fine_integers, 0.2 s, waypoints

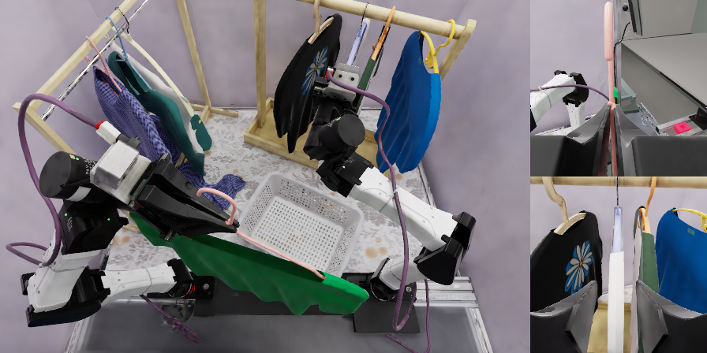R 347 -127 500, 92 -34 20, -34 -94 0, 41. L -30 87 607, -32 -89 31, -94 34 -1, 5. Camera -177 31 961, 52 2 -85, 2 -100 -1
34685,-12723,49999,18004,-3184,22125,4099,-3012,8734,60735,7575,-10921,10585,462

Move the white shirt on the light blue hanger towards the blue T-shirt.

37192,-13185,46999,17981,-3290,22248,4194,-3000,8647,60653,7645,-10874,10673,0
